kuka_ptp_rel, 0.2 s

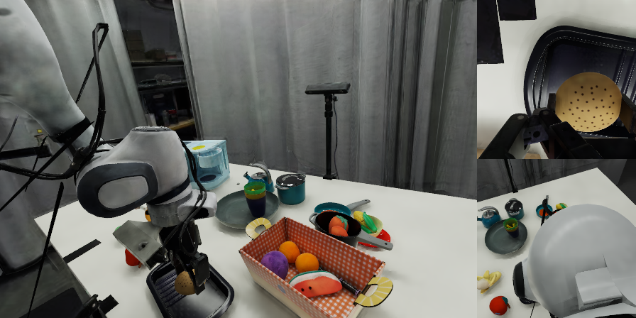R joints -14 2 2 -160 2 162 -13, 361 -74 85, -3 2 -100, 2 100 2, 65. Camera 175 -469 486, 67 67 -32, 66 -74 -15

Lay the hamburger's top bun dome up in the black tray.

PTP_REL {A1 0.93, A2 6.03, A3 -0.87, A4 1.21, A5 0.02, A6 4.76, A7 -0.10}
GRIP(24.6)
